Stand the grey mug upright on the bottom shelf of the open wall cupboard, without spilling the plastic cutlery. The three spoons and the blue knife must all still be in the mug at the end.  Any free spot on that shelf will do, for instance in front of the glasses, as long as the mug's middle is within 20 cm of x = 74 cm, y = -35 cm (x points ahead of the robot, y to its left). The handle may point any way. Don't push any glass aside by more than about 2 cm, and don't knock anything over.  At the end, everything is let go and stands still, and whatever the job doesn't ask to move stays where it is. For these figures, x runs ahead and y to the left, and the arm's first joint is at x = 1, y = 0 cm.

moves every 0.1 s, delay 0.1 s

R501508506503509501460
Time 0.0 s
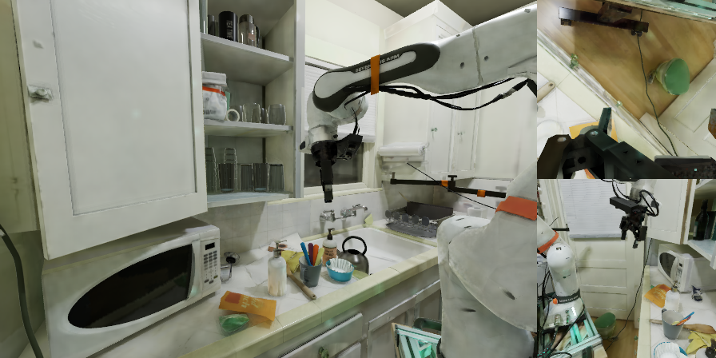C504 R544529397503595470476472407088e623462331

R501517511507518501460
R502527518511531502460
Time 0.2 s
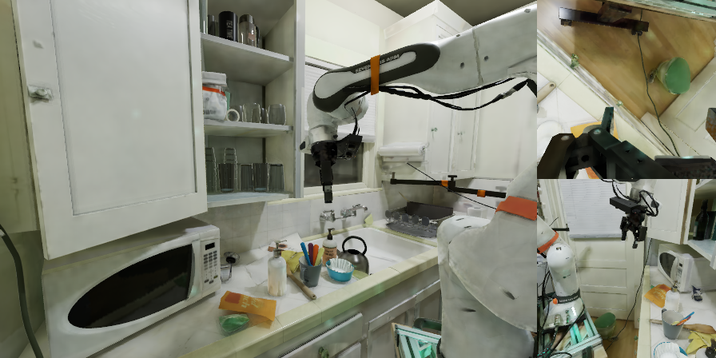C504 R543530398502596471473472408080e623463330

R504533521514539503462
R507535522517545503471
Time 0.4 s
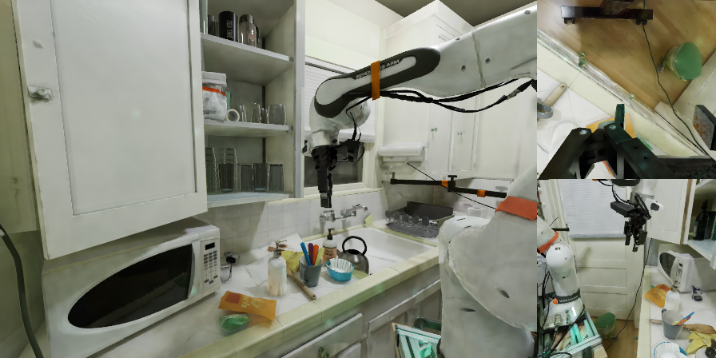C504 R543534401497597475460476412062e624463328

R508535521518549502480
R509535521519550501489
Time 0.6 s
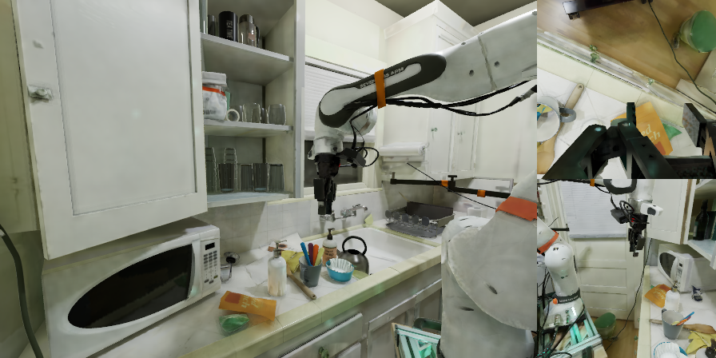C504 R543540405491598483441481422044e624464324

R508535521519551501500
R509535522519549500500
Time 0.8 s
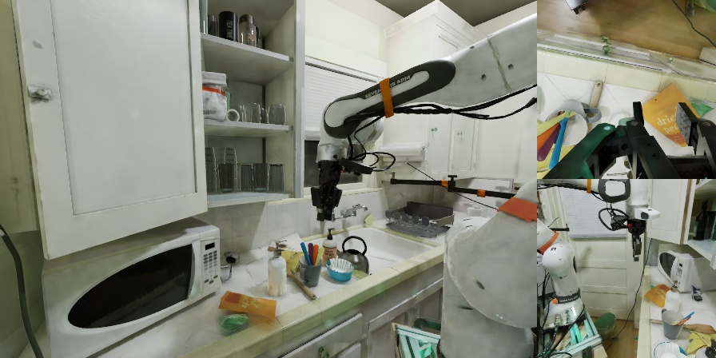C504 R543545409488599494422487438037e625465319

R509536522518547500500
R510535523518544500500
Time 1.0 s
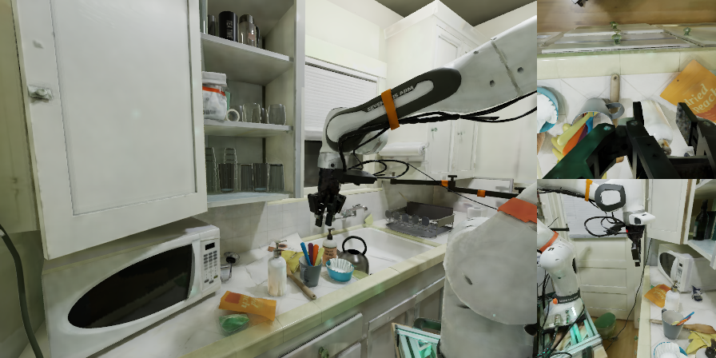C504 R544550412488599506409491458037e623465314

R510535524518541499500
R510534526518536499500
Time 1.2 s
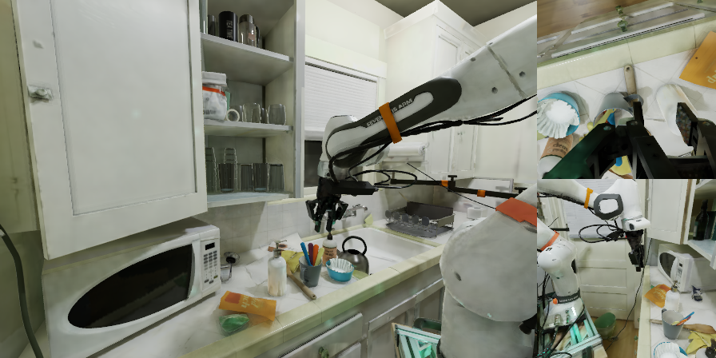C504 R544555416490598516402494479037e619465310

R509535528517532499500
R508536529517528499500
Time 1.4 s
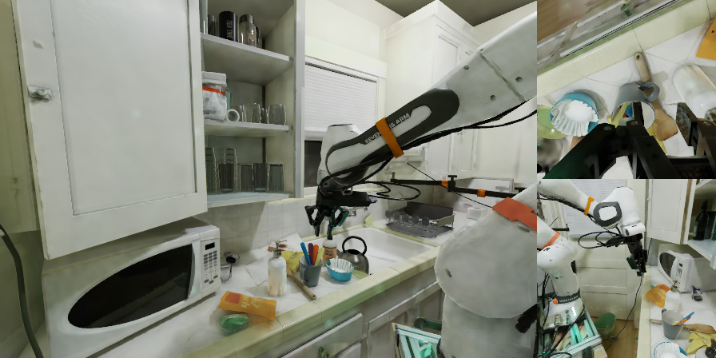C504 R545560419494596526400495497037e615464308

R508536530516526500500
R507536530516524500500
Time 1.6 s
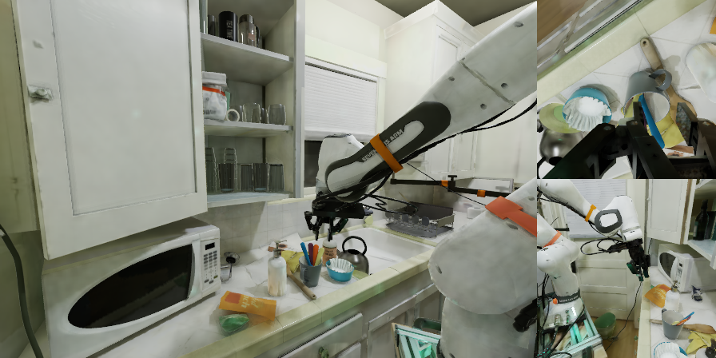C504 R546565423499594535401495510037e608463308

R506536530515523501500
R504536530515524502500
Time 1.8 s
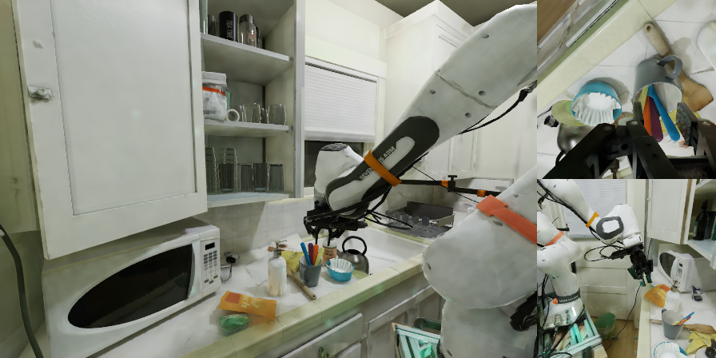C504 R547570427504590542403493522037e600461310

R503536530515525503500
R502536530513525503500
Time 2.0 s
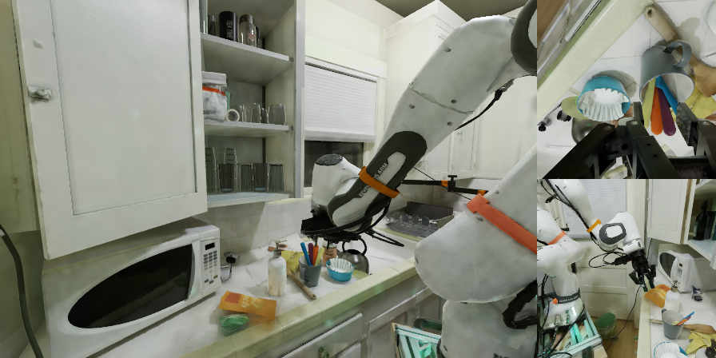C504 R548575431509587549406491533037e590460313

R500534532511524504500
R497528531508516504500
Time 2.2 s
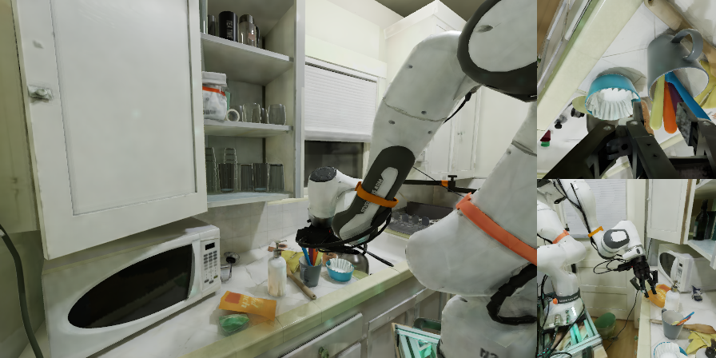C504 R549581434516583554411488544037e580460317

R494522530504509504500e480498554
R494513522502504503500e496497541
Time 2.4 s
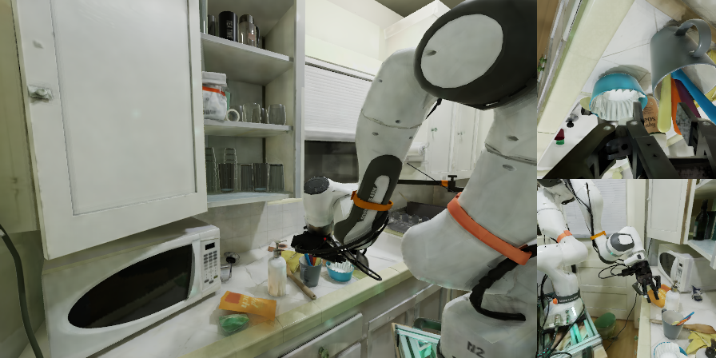C504 R550586438520581556415486551037e573461323

R493506515500502503500
R493502510
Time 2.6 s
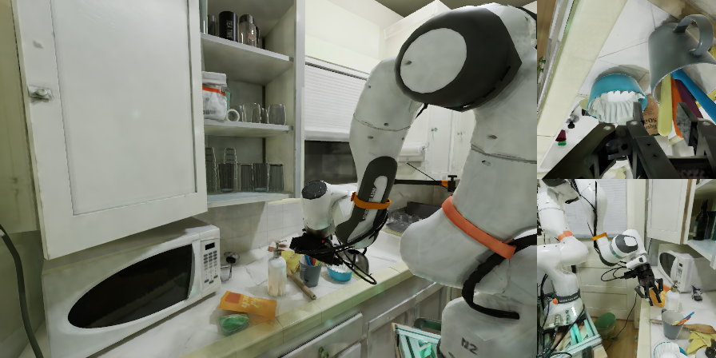C504 R549588441520581556417484553037e571460329

R495499507
R498498506
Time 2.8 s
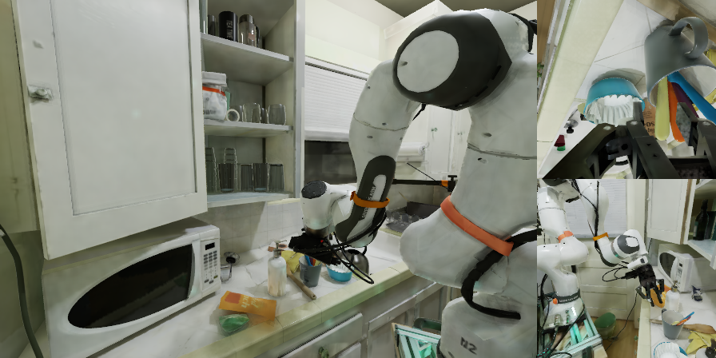C504 R548589441519582555417483553037e572460331

R500498506
R501498505
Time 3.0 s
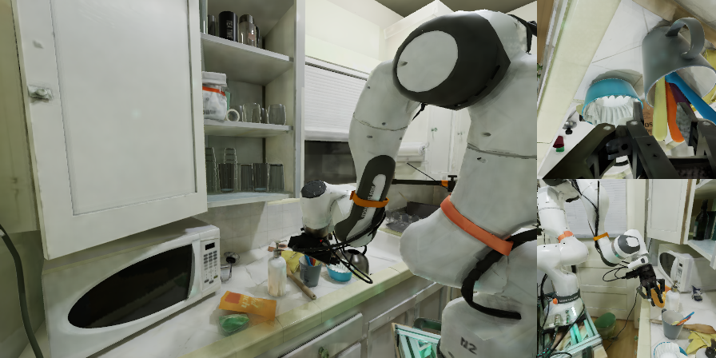C504 R548588442518581555417483553037e572460332

R501499503
hold
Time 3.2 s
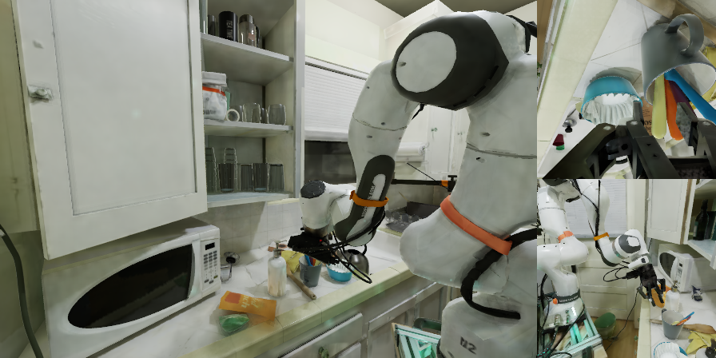C504 R548588442519581556417483553037e572460332

hold
hold
